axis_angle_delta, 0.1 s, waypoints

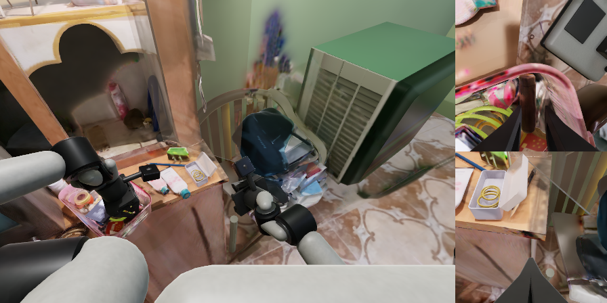R 448 46 34, 70 50 -50, 58 -81 0, 0. L 364 316 40, -3 -17 -98, -82 -57 12, 21. Base. Camera 66 61 578, 69 1 -72, 0 -100 -1

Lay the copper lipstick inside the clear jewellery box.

right position: -0.1 0.0 -0.1; rotation: 0.59 0.67 0.45 0.6
left position: 0.2 0.1 -0.7; rotation: -0.95 0.20 -0.25 0.6; gripper: 2.2
base: 0.0 0.0 0.0
